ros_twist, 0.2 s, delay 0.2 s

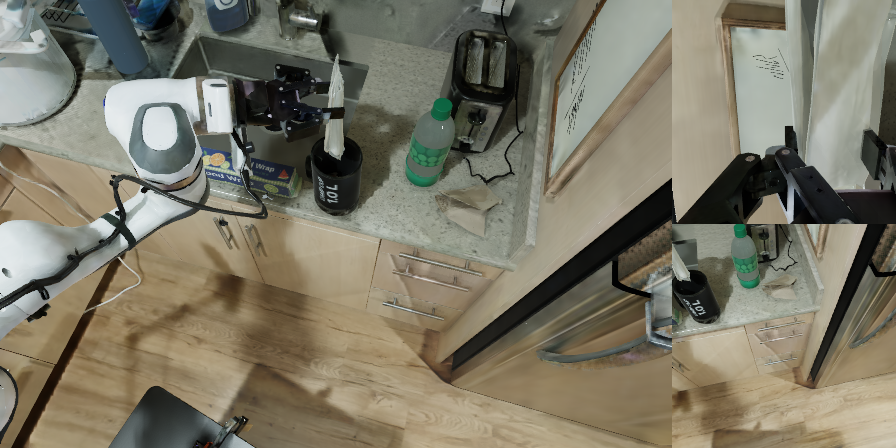R 733 113 357, 61 -77 -16, 79 61 4, 49. Camera 274 -125 942, 39 20 -90, 46 -89 0

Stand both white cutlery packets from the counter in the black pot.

twist: {linear: {x: 0.002, y: -0.002, z: 0.001}, angular: {x: 0.01, y: -0.01, z: 0.01}}
gripper: {position: 0.010}
